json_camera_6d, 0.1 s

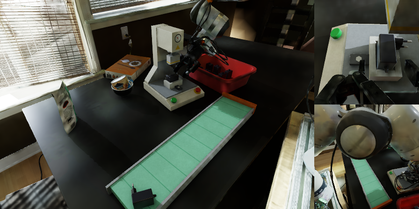R 116 -161 938, -59 80 9, -56 -48 67, 63. Camera 535, -4 -81 -59
{"arm": {"position": [0.116, -0.161, 0.938], "rotation": [-0.582, -0.346, -0.736, -0.561, -0.483, 0.672], "gripper": 0.063}}

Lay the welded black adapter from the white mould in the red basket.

{"arm": {"position": [0.099, -0.155, 0.935], "rotation": [-0.575, -0.393, -0.718, -0.545, -0.471, 0.694], "gripper": 0.062}}
